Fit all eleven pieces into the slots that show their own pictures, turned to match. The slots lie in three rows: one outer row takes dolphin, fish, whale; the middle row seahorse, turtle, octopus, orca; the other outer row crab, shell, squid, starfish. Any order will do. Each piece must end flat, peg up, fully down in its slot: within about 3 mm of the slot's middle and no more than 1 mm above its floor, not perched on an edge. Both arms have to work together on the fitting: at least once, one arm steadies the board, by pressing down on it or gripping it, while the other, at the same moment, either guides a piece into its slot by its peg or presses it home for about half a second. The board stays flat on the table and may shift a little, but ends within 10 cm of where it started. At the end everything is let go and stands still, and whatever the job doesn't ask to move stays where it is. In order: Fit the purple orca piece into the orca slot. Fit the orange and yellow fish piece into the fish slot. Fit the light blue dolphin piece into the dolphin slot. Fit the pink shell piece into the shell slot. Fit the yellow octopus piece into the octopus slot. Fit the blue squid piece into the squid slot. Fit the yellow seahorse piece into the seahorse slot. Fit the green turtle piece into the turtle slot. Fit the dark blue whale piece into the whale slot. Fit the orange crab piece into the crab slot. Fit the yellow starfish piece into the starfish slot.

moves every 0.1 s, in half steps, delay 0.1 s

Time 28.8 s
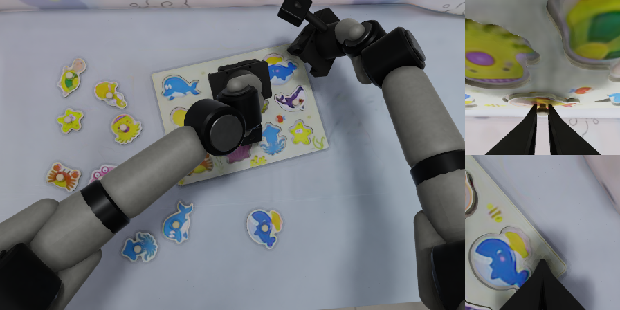C582 R538648321455586523545500589000e562567227 L507647308482582555404498472011e448580225

L508504494
L506504494
L504504494
L502504496
L502504496
L502502496
L500502496
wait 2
L502504498502506496500
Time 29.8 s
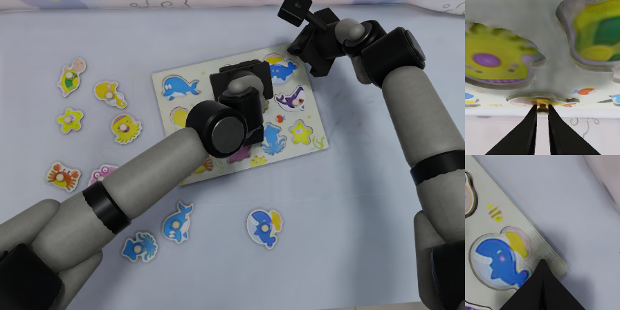C582 R538648321455586523545500589000e562567227 L507647308482581555404498472011e448580224

L502504498504510494500
L498502504502506496500
L493496510
L495492512
L500494506
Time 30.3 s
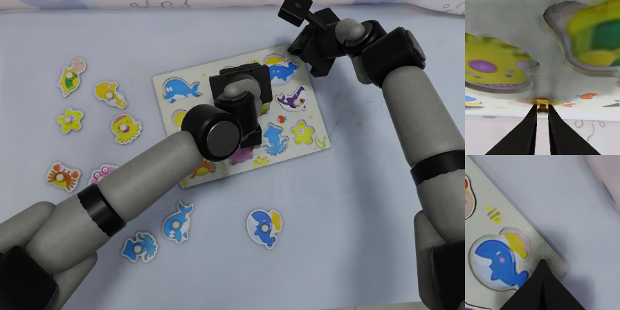C582 R538648321455586523546500589000e562567227 L508647308487581557403501476011e447580224

L502498500
L504498500
L500498506
L498500508
L496500508
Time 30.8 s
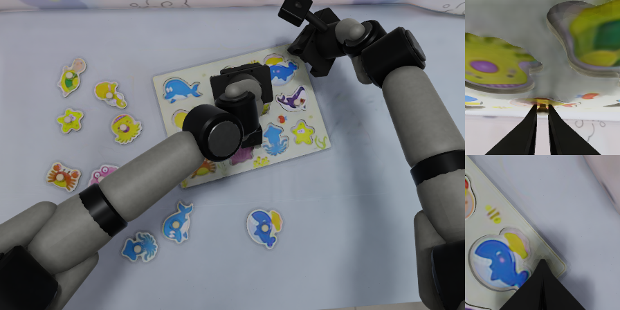C582 R538648321455586523546500589000e562567227 L508647308487581557403501476011e447580224

L496498506
L496500506
L496498506
L496498506
L496500506
L496498506
L496498506
L500500500500500500522
L504500496500502500522
L498484498500500502515
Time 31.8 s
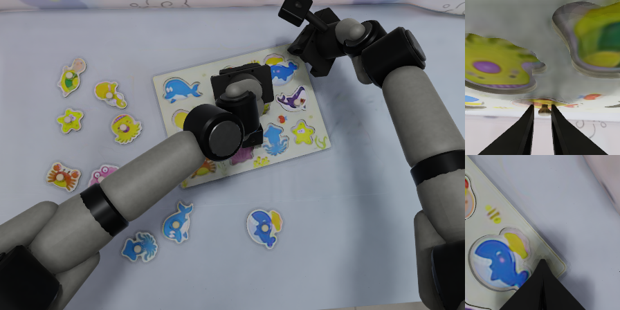C582 R538648321455586523546500589000e562567227 L509648308488581557403502476024e447580224

L492466504
L478444507498490502500
L469430510498480500500
L459442510496470498500
L450466507492464498500
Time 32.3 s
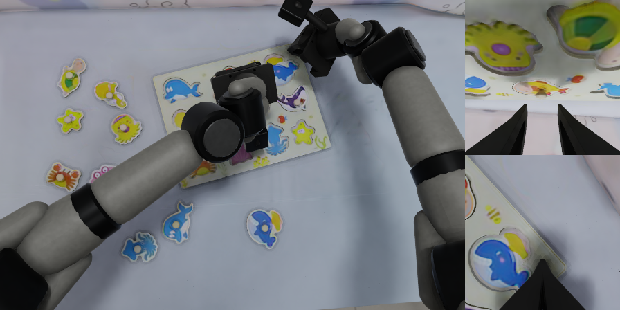C582 R538648321455586523546500589000e562567227 L508640305484584552405501469031e445581224

L444486503490460497500
L448492499490460495500
L450490501492460494500
L450486503494460494500
L448490501492460496500e488492505
